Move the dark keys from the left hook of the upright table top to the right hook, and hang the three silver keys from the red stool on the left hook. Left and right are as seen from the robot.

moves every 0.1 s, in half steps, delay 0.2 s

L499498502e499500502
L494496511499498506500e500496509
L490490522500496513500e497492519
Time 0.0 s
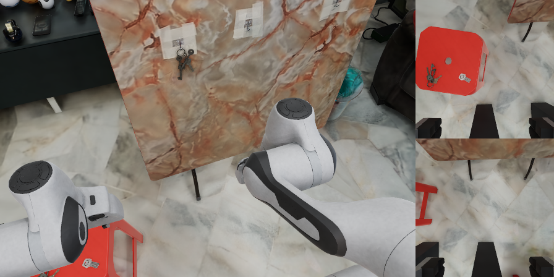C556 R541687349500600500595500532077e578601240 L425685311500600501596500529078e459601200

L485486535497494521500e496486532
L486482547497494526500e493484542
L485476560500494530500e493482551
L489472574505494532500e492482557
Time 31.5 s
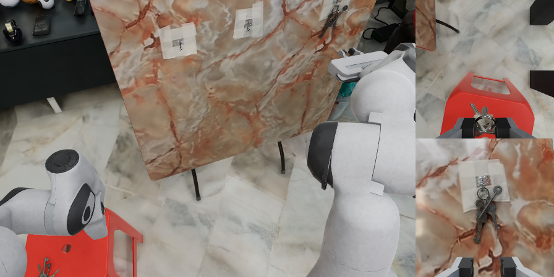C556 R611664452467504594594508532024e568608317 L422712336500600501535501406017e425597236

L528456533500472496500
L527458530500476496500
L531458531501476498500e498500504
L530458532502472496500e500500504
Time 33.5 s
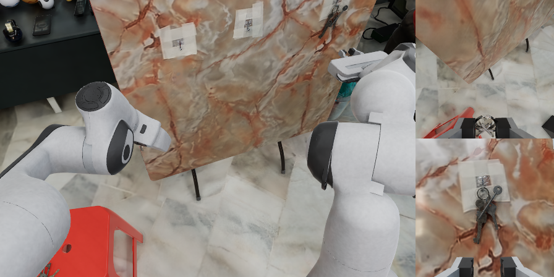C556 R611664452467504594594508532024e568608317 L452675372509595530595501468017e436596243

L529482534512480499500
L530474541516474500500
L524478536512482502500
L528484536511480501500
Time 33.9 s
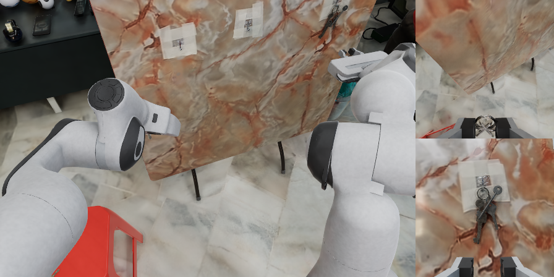C556 R611664452467504594594508532024e568608317 L458670380507591541599500484017e441595246

L525476543517472498500
L522476535515480501500
L529482534512480502500
L525474543514474499500
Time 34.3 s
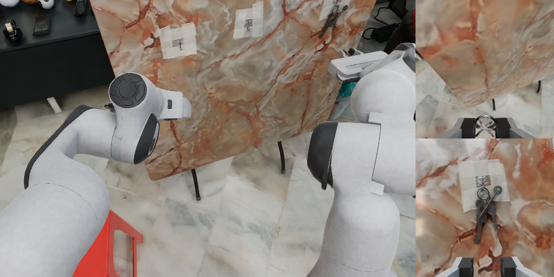C556 R611664452467504594594508532024e568608317 L464665388500586551600500500017e447596249

L523476537512480502500
L528482536511480506500
L525474541515474506500
L521476537514480508500
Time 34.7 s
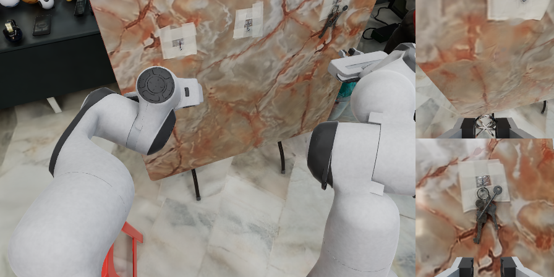C556 R611664452467504594594508532024e568608317 L470660395490581559599499517017e455597254

L530482537512478507500
L525476541515472506500
L521474537512480507500e559518521
L531480535511478508500e570526522
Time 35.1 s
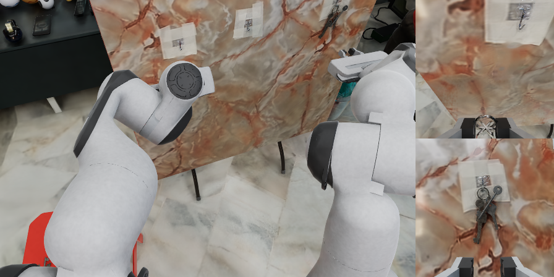C556 R611664452467504594594508532024e568608317 L475655402479574564595500532017e462599258

L525476543517472507500
L517478536514478508500
L520488538511492506500
L504488543510500503500
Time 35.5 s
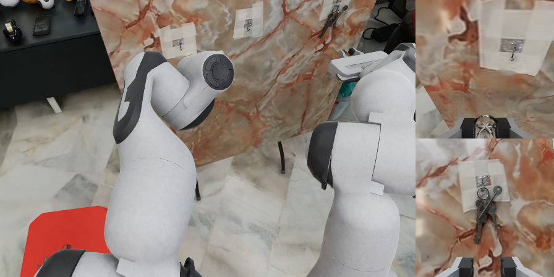C556 R611664452467504594594508532024e568608317 L481650410464566566588500547017e474604263

L498488538507500504500
L505504532505508503500
L499504531505514503500
L489502542507514504500
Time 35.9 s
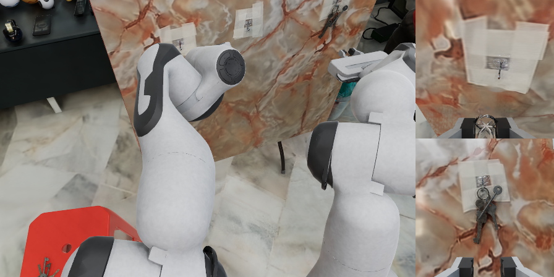C556 R611664452467504594594508532024e568608317 L483648417462561570588500548017e480609268

L496506525504506502500
L507504517502506501500
L500500516502508501500
L493502521502508501500
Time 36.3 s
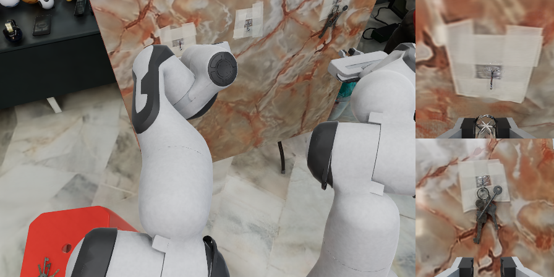C556 R611664452467504594594508532024e568608317 L482648423466557575591500541017e480611272

L494506519502506501500
L500504516502506501500
L500504516504506502500
L495504518504506502500
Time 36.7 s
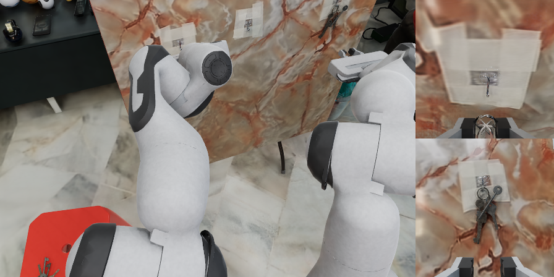C556 R611664452467504594594508532024e568608317 L481648426470556577593499537017e479612274

L498504512
L501502507
hold
hold
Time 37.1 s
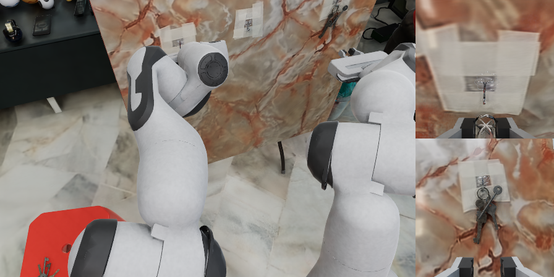C556 R611664452467504594594508532024e568608317 L481648429472554579594499534017e479613276

L499504502
L499504502
hold
hold
hold
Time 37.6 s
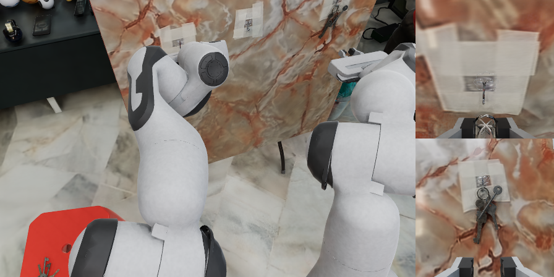C556 R611664452467504594594508532024e568608317 L481648429472554579594500534017e479614276

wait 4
L495500509
L491500516
L492500514
L496500512
L499500511
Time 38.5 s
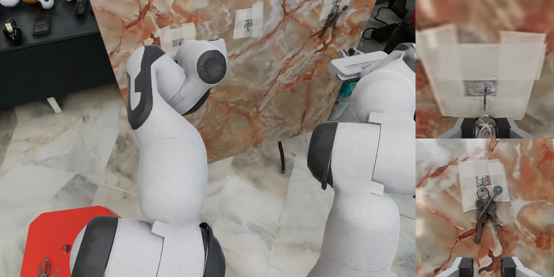C556 R611664452467504594594508532024e568608317 L480649431472554579594500534017e478615278

L496502512
L497506510
L498506508
L498510508
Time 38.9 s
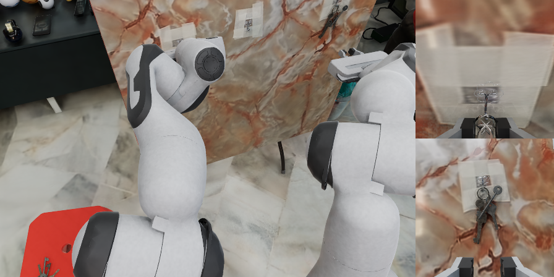C556 R611664452467504594594508532024e568608317 L479649433472554579594500534017e478616280

L497512505
L501508503
hold
hold
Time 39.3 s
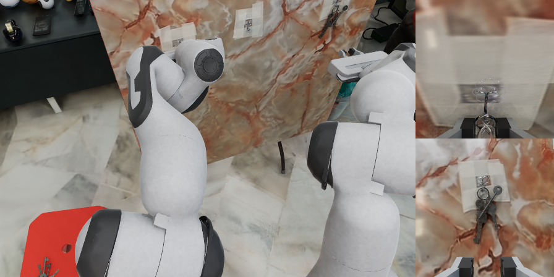C556 R611664452467504594594508532024e568608317 L479651434472554579594500534017e478617281

hold
hold
L501500498500500500514
L501500498500500500514
L501500498500500500510
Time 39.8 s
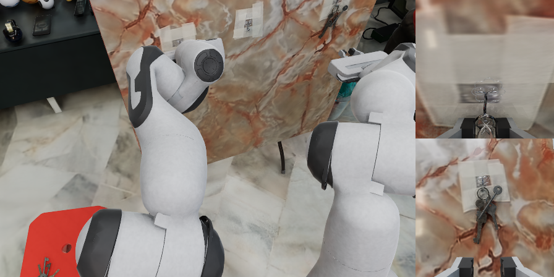C556 R611664452467504594594508532024e568608317 L479651434472554579594500534020e478617281

hold
hold
hold
hold
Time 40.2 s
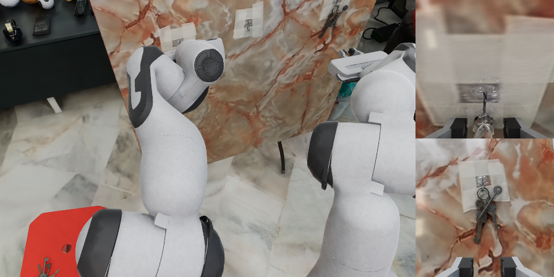C556 R611664452467504594594508532024e568608317 L479651434472554579594500534032e479617281

hold
L505498487
L507498474
L512496461
L513496459
L517496448
L519494444
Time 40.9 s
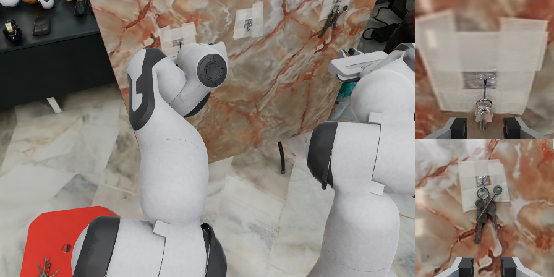C556 R611664452467504594594508532024e568608317 L481650429472554579594500534032e479614276

L517494448
L507496474
L504498480
L507498479
